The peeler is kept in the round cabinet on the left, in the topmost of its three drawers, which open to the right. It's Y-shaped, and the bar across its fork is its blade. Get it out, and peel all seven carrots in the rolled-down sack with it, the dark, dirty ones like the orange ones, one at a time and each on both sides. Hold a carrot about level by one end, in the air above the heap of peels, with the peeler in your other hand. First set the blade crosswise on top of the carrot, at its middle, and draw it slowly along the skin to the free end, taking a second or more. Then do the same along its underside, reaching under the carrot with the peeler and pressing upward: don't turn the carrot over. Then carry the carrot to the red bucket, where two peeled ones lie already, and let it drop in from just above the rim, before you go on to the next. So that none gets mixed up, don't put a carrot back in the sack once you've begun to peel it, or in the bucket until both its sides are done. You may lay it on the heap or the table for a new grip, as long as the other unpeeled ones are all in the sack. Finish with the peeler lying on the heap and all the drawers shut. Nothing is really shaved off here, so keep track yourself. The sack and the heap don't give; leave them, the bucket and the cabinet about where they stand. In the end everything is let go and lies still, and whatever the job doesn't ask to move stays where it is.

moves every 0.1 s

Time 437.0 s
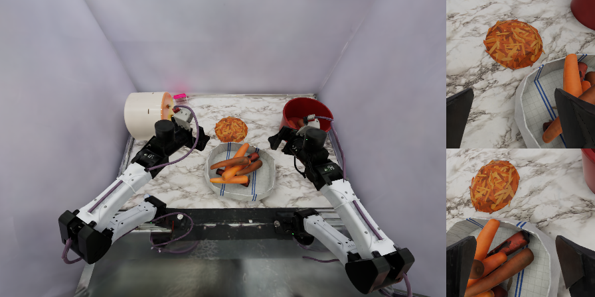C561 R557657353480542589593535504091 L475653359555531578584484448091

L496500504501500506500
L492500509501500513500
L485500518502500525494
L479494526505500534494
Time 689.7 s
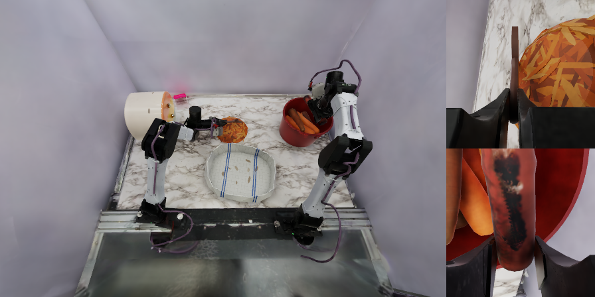C561 R615670390522589540591467524040 L504695404596518522501575433009

hold
hold
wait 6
R500501499500499500514 L499501499500500501514
R500501499500499500514 L499501499500500501509
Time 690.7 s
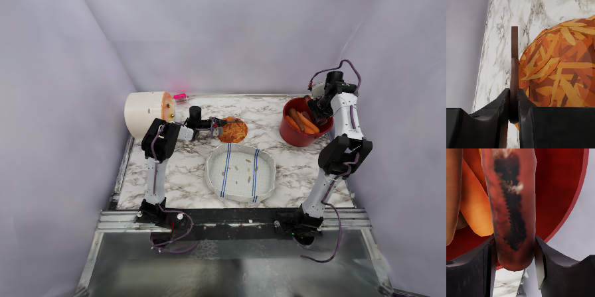C561 R615670390522589540591467524040 L504696404596518522501574433010

R500500499500500500514 L499501499500500501508
R500499498 L500494503505500499500
R499500496 L501491504507500498500
R499500495 L501490504507500498500
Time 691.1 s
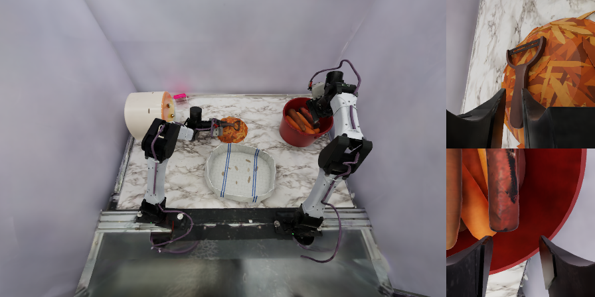C561 R615670391522588541591466524053 L504698403596521521500571429018

R499500495 L501491504506500499500
R499499495498500500508 L501494503505500499518
R499499495499500500508 L500496502504500500518
R499486490504500500506 L500497501503500500515
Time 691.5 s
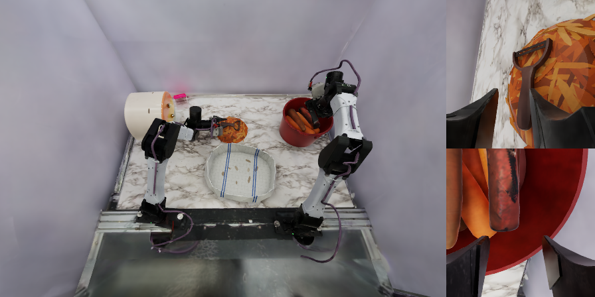C561 R615670391522589541591467524060 L504696403596519521501573432035

R498473485509500500500
R487460479516503504507 L494497499490498498500
R477449481523506507507 L489495498480496496500
R462454482526510515515 L483493496468494494500
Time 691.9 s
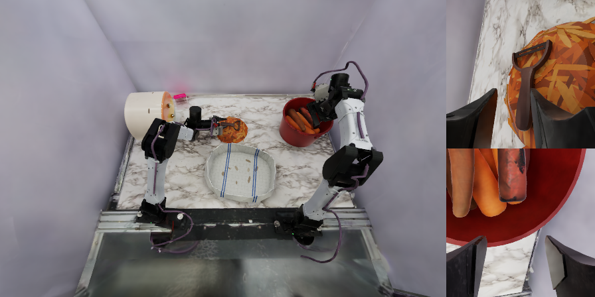C561 R612664382521587545592467521067 L505696403596519521502571430037

R451465484525514521511 L478489495460493492500
R442477487523515526517 L477480490458489493506
R438483490521515528510 L480471484459487493506
R450486496518513524510 L490458469463483496518
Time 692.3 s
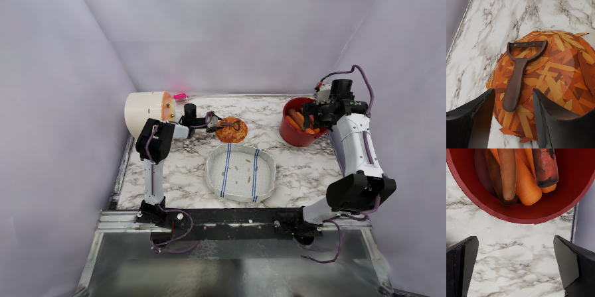C561 R597655372512579560598482505086 L499694401595519523512544411043

R463486500515511520500 L496451459467479500514
R479489508511508513500 L499448453469475504524
R489495511507506509500 L504448450471473506515
R494498512505503506500 L502455450471472507525
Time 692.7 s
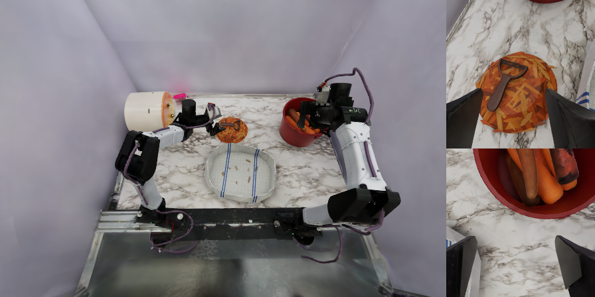C561 R589651370506574567600496494089 L501672387590525535530521407073

R496499511504502504500 L497467452469470509515
R496499510503501503500 L491486464472473509515
R497499510503501502500 L489497475476476509506
R497499509503500502500 L488502490483482507500
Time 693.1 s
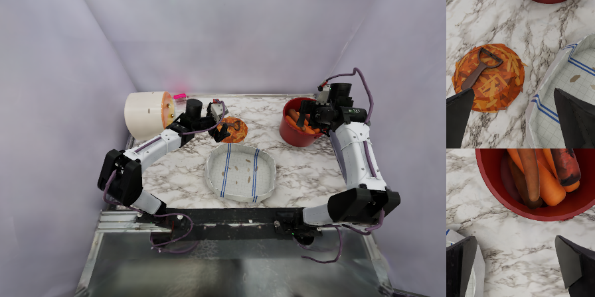C561 R589651370506573568600498493089 L503664374582537543545505411089

R498500507 L490500499489487504500
R498502505 L492495502495491502500
R499503502 L496489503498494500500
R500504501 L498486503500495499500
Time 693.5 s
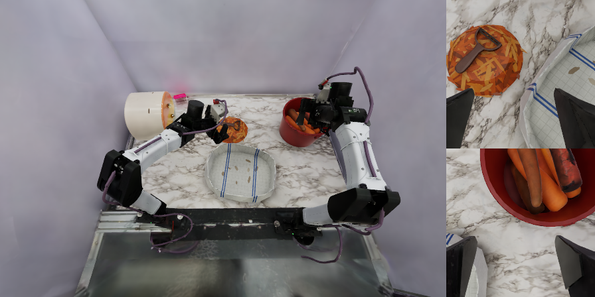C561 R588650372505571570600500493089 L500668373576546546552499415090

R500505500 L499484503501496499500
R500504500 L500485503502497498500
R500502499 L500488501
L500494500
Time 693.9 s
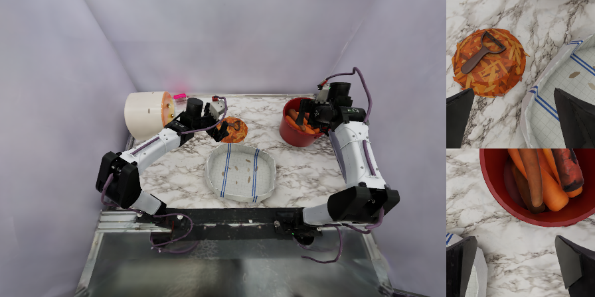C561 R588651373505572569600500493089 L499664374575544549555499416090

hold
hold
hold
hold
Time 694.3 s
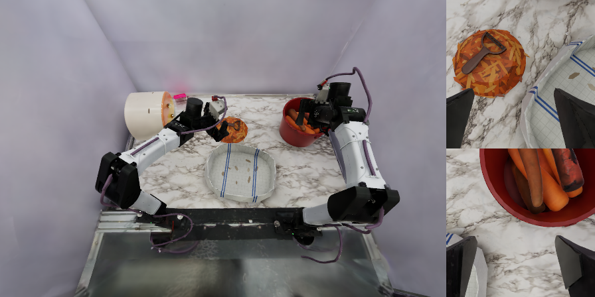C561 R588651373505572569600500493089 L499663374575544549555499417090

hold
hold
hold
hold
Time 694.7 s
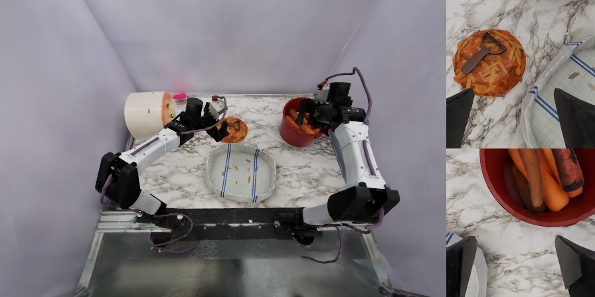C561 R588651373505572569600500493089 L499663374575544549555499417090

hold
hold
hold
hold
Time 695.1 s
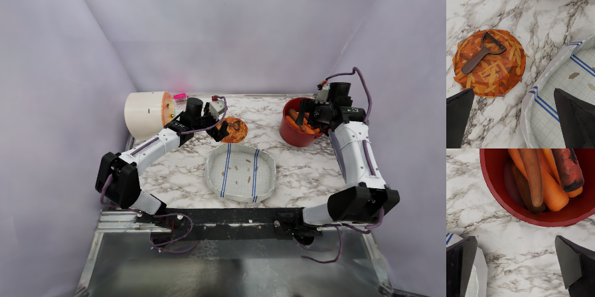C561 R588651373505572569600500493089 L499663374575544549555499417090

done
